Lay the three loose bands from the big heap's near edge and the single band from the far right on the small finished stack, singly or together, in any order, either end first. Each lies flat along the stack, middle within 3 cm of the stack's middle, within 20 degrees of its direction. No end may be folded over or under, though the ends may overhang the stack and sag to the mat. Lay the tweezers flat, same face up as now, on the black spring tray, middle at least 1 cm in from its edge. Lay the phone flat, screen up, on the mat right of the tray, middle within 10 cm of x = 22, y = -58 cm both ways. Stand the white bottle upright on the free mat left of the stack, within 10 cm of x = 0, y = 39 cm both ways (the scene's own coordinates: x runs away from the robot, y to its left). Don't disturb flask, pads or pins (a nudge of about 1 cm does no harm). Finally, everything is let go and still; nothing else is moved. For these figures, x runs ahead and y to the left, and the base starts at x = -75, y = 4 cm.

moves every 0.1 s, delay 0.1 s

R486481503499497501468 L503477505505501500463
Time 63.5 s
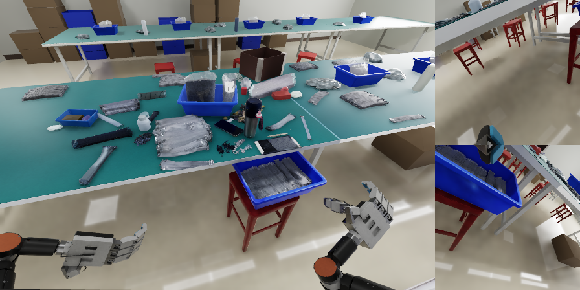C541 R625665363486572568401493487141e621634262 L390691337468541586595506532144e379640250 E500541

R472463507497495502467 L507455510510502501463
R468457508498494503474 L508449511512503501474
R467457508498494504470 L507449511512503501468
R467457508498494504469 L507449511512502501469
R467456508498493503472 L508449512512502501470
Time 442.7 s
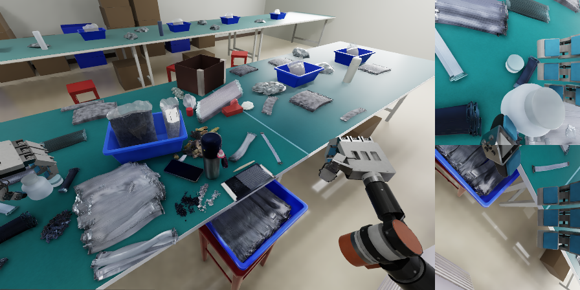C541 R596624360505599515433514427041e630636257 L343631349469594514521492597048e313560247 E500541

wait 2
L501504494500502501500e500499498
L506514478498508503500e500497495
L512525457497514504500e500495492
L517529440497520504500e500493489
L520527428497523503500e500491488
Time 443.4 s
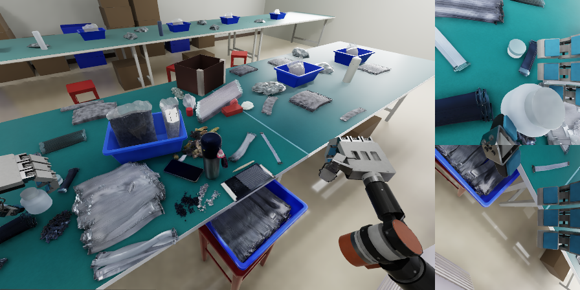C541 R596624360505599515433514427041e630636257 L348638335467593518537496593048e313559245 E500541

L521521425498523500500e501490488
L522513426499521497500e501490490
L520505435500518495500e501491491
L515500449500514495500e501493493
L509498470500508497500e501496496
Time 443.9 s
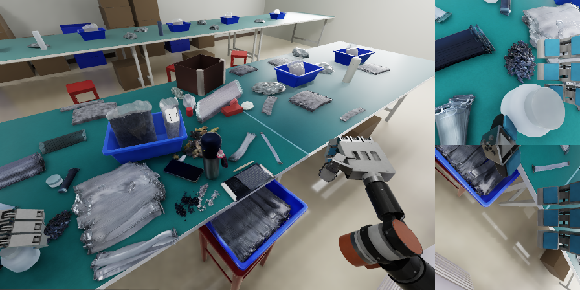C541 R596624360505599515433514427041e630636257 L359645299479593529570494571048e314554239 E500541

L503499489e500498499
hold
hold
hold
hold
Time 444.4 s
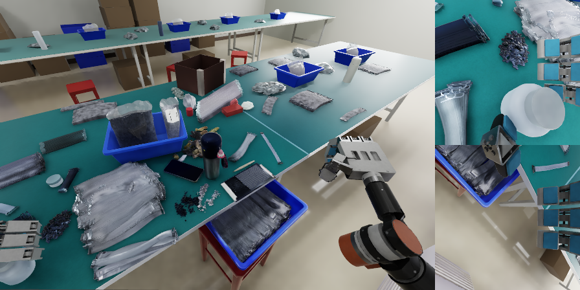C541 R596624360505599515433514427041e630636257 L360645294482594529573493568048e314553239 E500541

L500506500
L500512500
L500513500
L500509500
L500507499
L500505499
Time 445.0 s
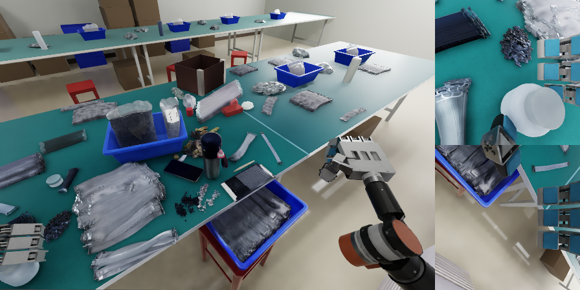C541 R596624360505599515433514427041e630636257 L360649294482594530573493568048e314555241 E500541

L501504500
L500503500500500499526
L500501500500500499526
L496500497500500500539
L492499494500500500530
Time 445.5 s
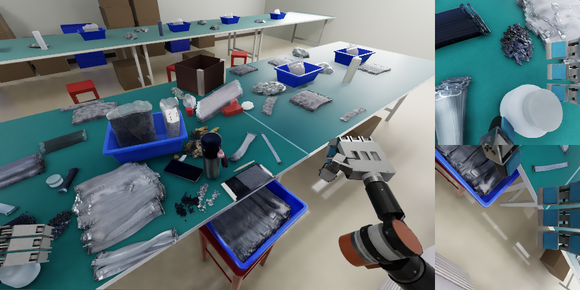C541 R596624360505599515433514427041e630636257 L360651294483594530573492568077e314556241 E500541

L494491496500499500516
L498483499500499501505
L500469501
L500458501
L499451501
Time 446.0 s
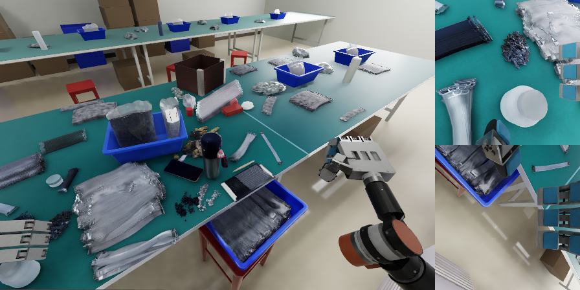C541 R596624360505599515433514427041e630636257 L359640292482594529573493568100e315550236 E500541

L499449501
L498454502
L498458501
L499477501
L499495501e500504496
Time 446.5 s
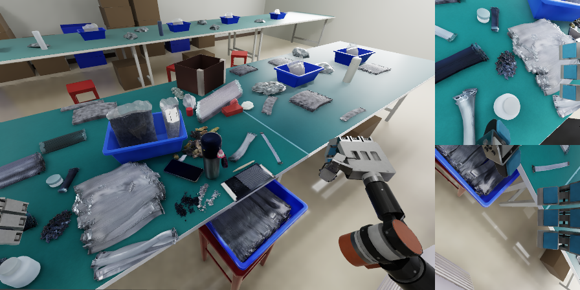C541 R596624360505599515433514427041e630636257 L358617292482594529573493568100e318540224 E500541

Le499506498
hold
hold
hold
hold
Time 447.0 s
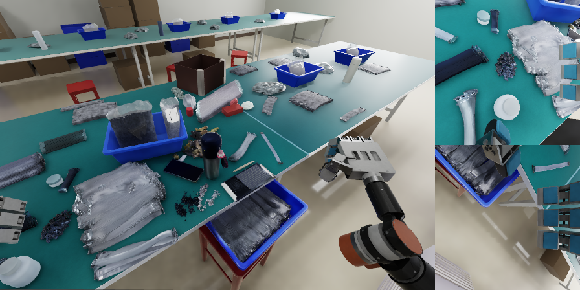C541 R596624360505599515433514427041e630636257 L358616292482594530573493568100e318540223 E500541

hold
B500503506
B499505511
B498508517
B497510520
B496512522
B496512523
B496512523
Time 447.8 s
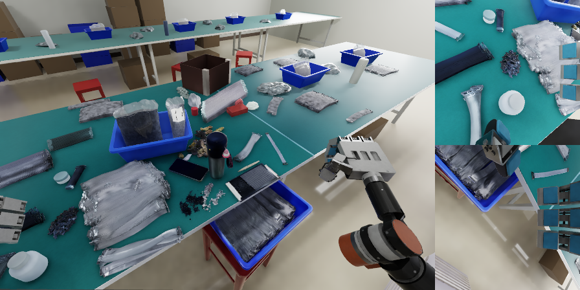C542 R595624361505599515433514427041e629636257 L357616293482594530573493568100e317541224 E500541

B496512524
B496512523
B496512524
B495512524
B495512524
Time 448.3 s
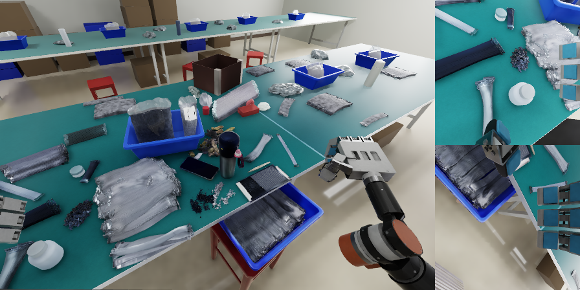C541 R599620356505599515433514427041e632632253 L361613289482594530573493568100e320537220 E500541

B495512524
B495512523
B495512523
B494512523
B494511524
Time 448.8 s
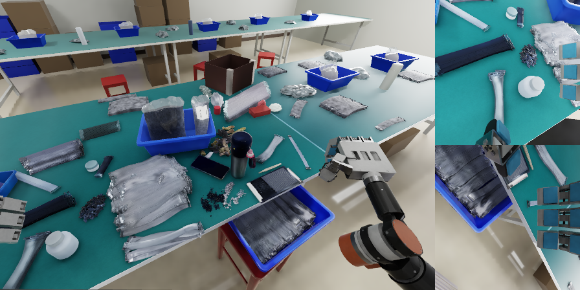C541 R596621358505599515433514428041e629633254 L357614291482594530573493568100e317538222 E500541

B494511524
B494511524
B494512524
B494512524
B493512523
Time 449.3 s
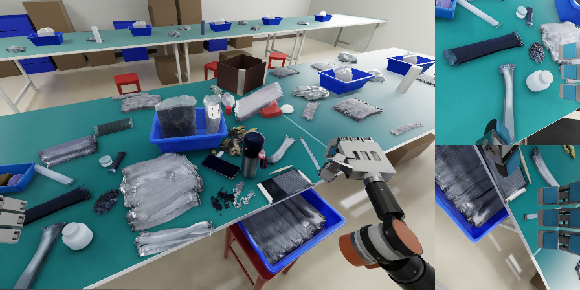C541 R595623359505599515433514427041e628635256 L357616291482594530573493568101e317540222 E500541

B493512523
B493512524
B494512524
B494511524
B494511524
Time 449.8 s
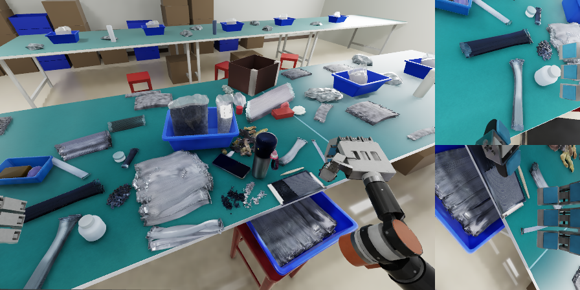C541 R594623359505599515434514427041e629635256 L357616289482594529572493569101e317540219 E500541

B494511524
B494512523
B494512523
B494512523
B494512524
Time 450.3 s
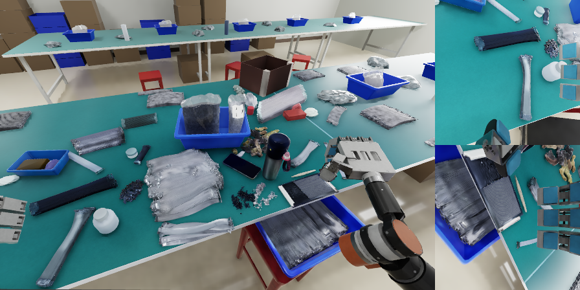C541 R595620359505599515433514427041e629632256 L357612291482594529572493569101e317537221 E500541

B494512524
B495509518
B496506512
B497504507
hold
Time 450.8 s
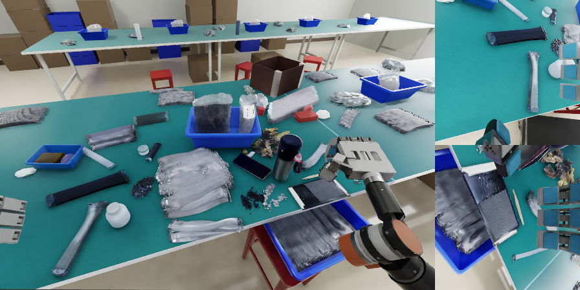C541 R596622360505599515433514427041e630634256 L358615292482594530573493568101e318539223 E500541

hold
hold
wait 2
R513506503498503501500e505499502
R548520509494513502500e517495505
R593531512491527503500e530489509
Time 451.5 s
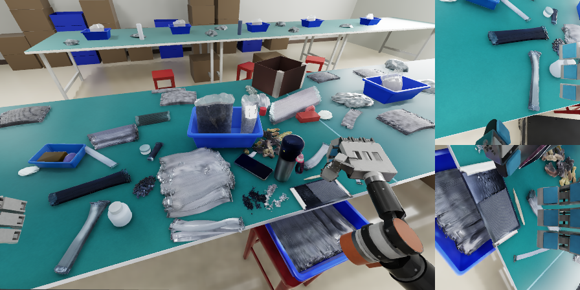C541 R602625361504599512429511431041e632633257 L358615292482594530573493568101e318539223 E500541

R631531505491539504500e539483510
R655521491493546504500e544478509
R659507474498549504500e543476506
R642494461502547504500e538476502
R610489458504538503500e530479501
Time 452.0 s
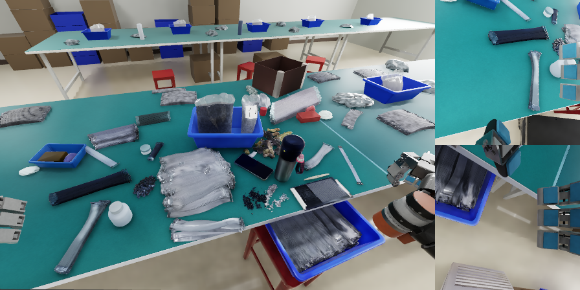C541 R675636355497600501400497501042e651624260 L358615293482594530573493568101e318539223 E500541

R565490470503523501500e518487499
R524496487501509500500e507495499
R504499498
hold
hold
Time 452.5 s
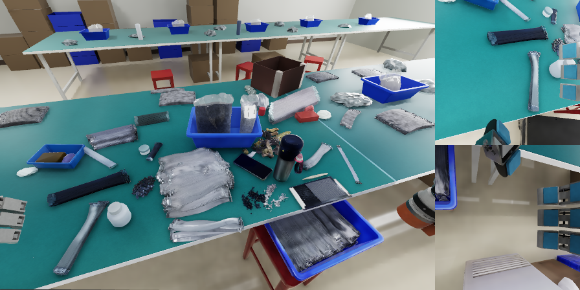C541 R698633345496600505405494530042e659618261 L358615293482594530573493568101e318539223 E500541

hold
B500503506
B502505512
B505507516
B507508520
B509509522
B510509522
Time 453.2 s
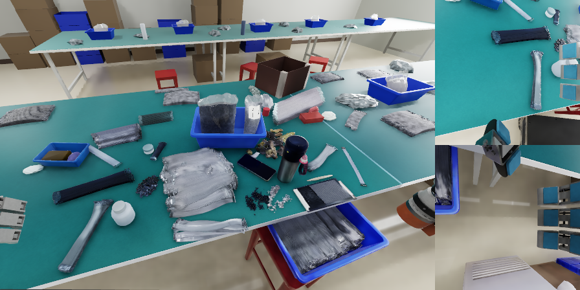C541 R697633346496600505405495530042e658618261 L357615292482594530573493568101e317539223 E500541

B510509523
B511509523
B511509523
B511509523
B511509523
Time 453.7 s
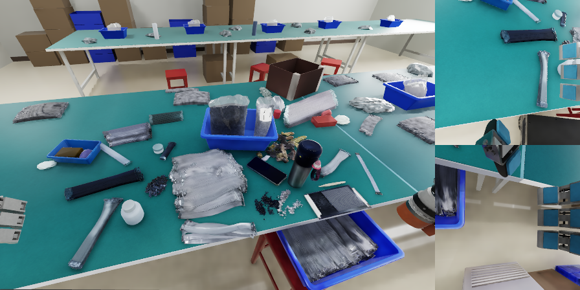C541 R696629350496600505404495529042e658615265 L357611293482594529572493569101e318535224 E500541

B510509523
B510509523
B510509523
B511509523
B511509522
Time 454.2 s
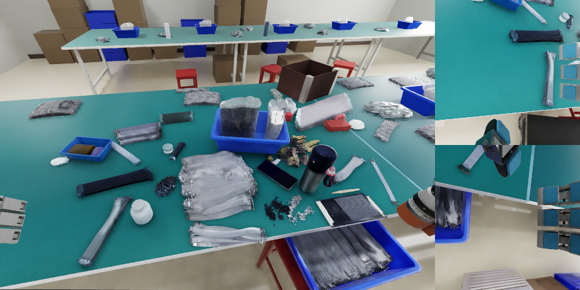C541 R694631346496600505405495529042e655617261 L354613291482594530573493568101e314538222 E500541

B511509522
B511509523
B511509523
B511509523
B511509523
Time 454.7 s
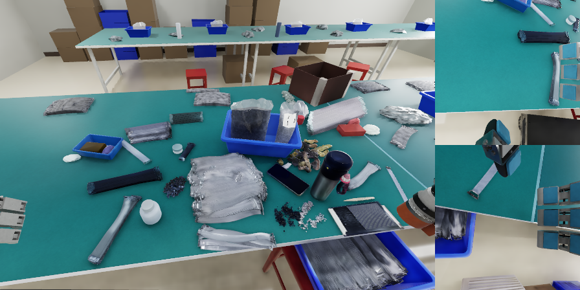C541 R697633345496600505405495530042e657619261 L356615294482594530573493568101e316540225 E500541

B511509523
B511508523
B511508523
B508506517
B506505511
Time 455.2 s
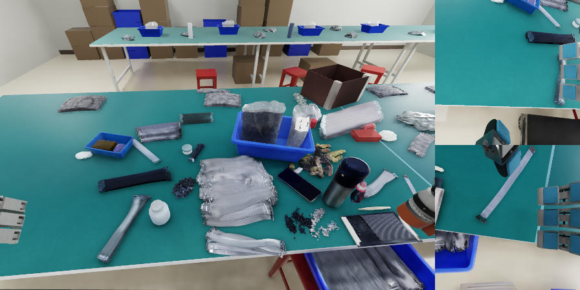C541 R696632346496600505405495530042e657618261 L356614293482594530573493568101e316539223 E500541

B504503507
hold
hold
hold
hold
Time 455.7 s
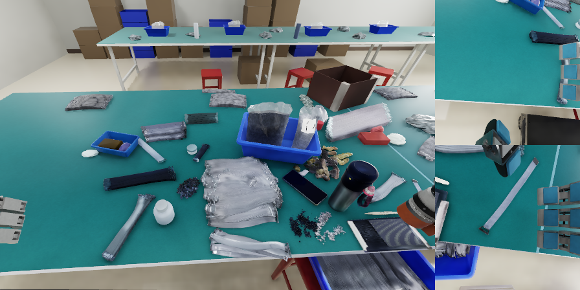C541 R697633343496600505405495530042e658619258 L357615291482594530573493568101e316540222 E497541

hold
E340515
E340515
E382506
E452500
E491500
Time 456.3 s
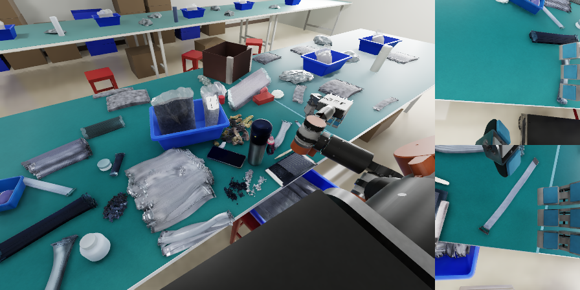C543 R616633429494600503403495478042e625619336 L349615212469594516529493596101e349540132 E470544

hold
hold
R503513504e501502497
R512543512500501500500e502506491
R521565512499502499500e502509487
R519555505e501507489
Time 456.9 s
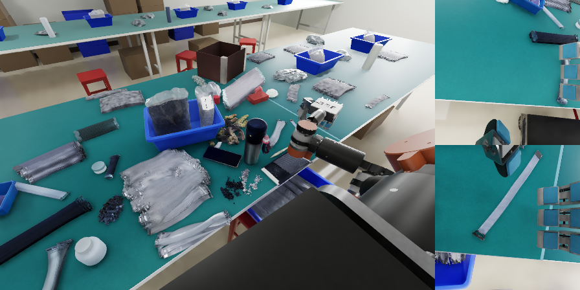C543 R613645436493600503403494476042e622620338 L350615207469594516526493596101e352540127 E468544

R509525500e500503495
R502505499
hold
hold
hold
R500502500500501500471
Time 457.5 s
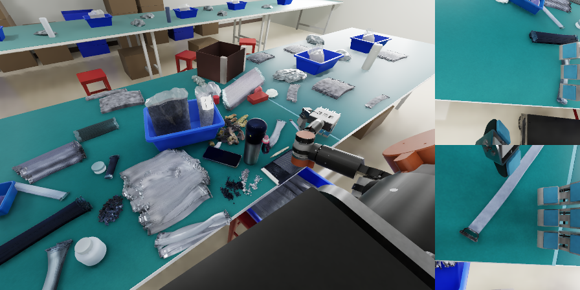C543 R617655436494600502403495477042e623622335 L350615207469594516526493596101e352540127 E468544

R500503500500501500471
R500503500500500500507
R500503500
R500503500
R500503500
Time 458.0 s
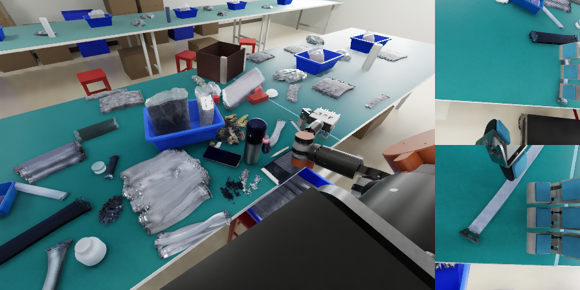C543 R617656436494600502403495477013e622622335 L350615207469594516526493596101e352540127 E468544

R500503500
R500503500
R500503500
R500503500
R500503499
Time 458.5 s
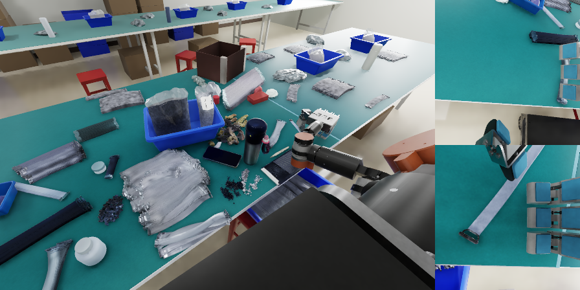C543 R617657436494600502403495477013e622622335 L350615207469594516526493596101e352540127 E468544

R500503499
R500503500
R500503500
R500503500
R500503500
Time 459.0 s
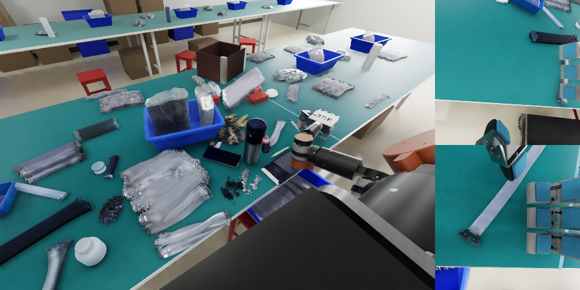C543 R617658436494600502403495477013e622623335 L350615207469594516526493596101e352540127 E468544

hold
R500502500
R500503500
R500503500
R500503500
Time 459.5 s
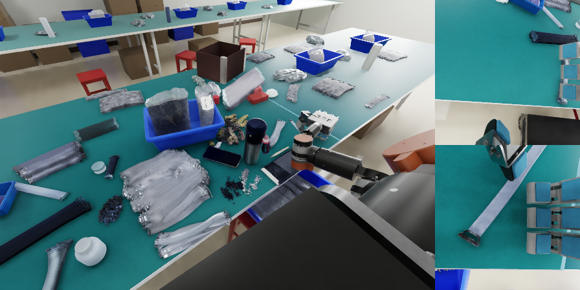C543 R617659436494600502403495477013e622623335 L350615207469594516526493596101e352540127 E468544

R500503500
R500502500
R500502500
R500503500
R500503500
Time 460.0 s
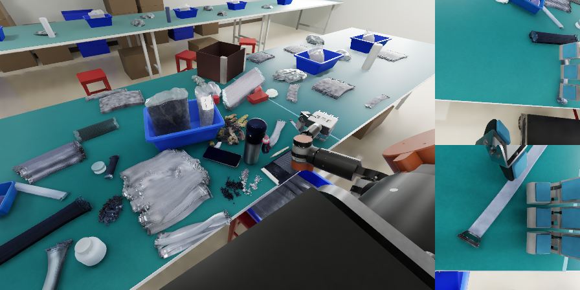C543 R617660436494600502403495477013e621623334 L350615207469594516526493596101e352540127 E468544

R500502499
R500502499
R500502500
R500502500
R500502500
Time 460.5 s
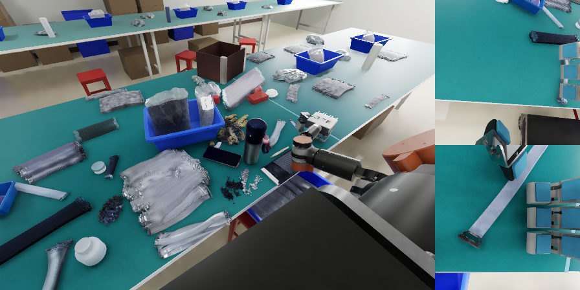C543 R617661436494600502403495477013e621623334 L350615207469594516526493596101e352540127 E468544

R500502500
R500502500
R500502500
R500502500
R500502500
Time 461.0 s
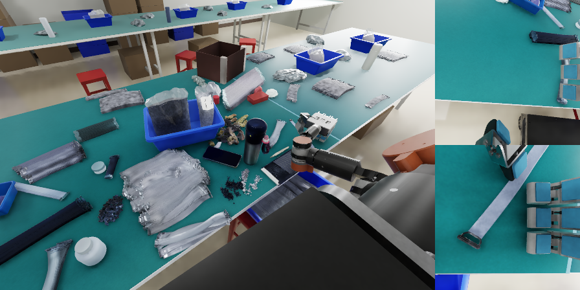C543 R617662436494600502403495477013e621623334 L350615207469594516526493596101e352540127 E468544

R500502500
R500502500
R500503500
R500500500
R500500500
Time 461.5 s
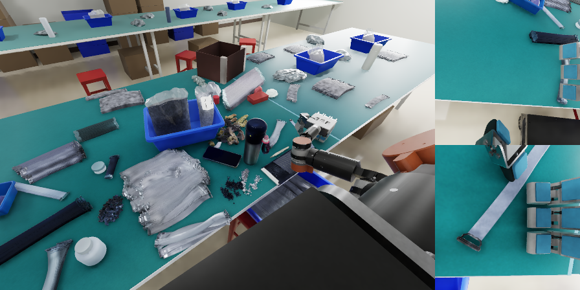C543 R617663436494600502403495477012e621623334 L350615207469594516526493596101e352540127 E468544

hold
hold
R500502500
R500503500
R500502500500500500486
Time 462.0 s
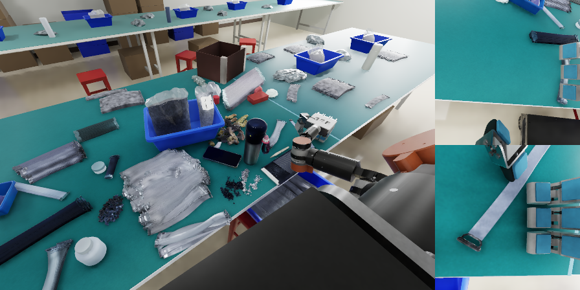C543 R617663437494600502403495477012e621623334 L350615207469594516526493596101e352540127 E468544

R500501500500500500486
hold
hold
hold
R501499499
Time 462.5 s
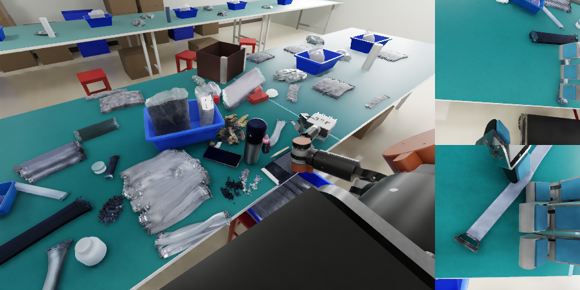C543 R617663437494600502403495477000e621623334 L350615207469594516526493596101e352540127 E468544

R501496499
R500492500
R500490501
R500486501
R500483500
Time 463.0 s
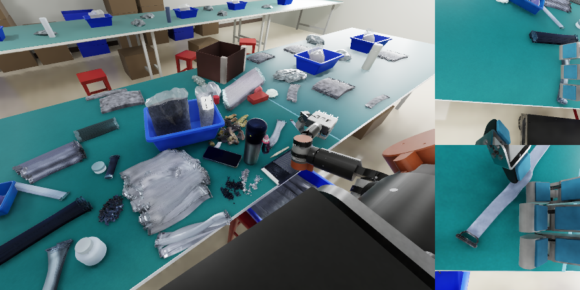C543 R617659436494600502403495477000e622623335 L350615207469594516526493596101e352540127 E468544

R500490500
R500498501
hold
hold
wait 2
R500490497
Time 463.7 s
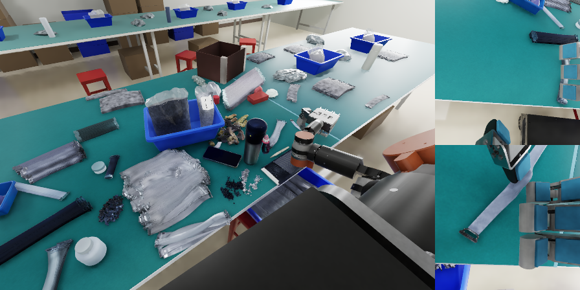C543 R617656436494600502403495477000e623622335 L350615207469594516526493596101e352540127 E468544

R501479494
R501466490
R501456486
R500452485
R500452484
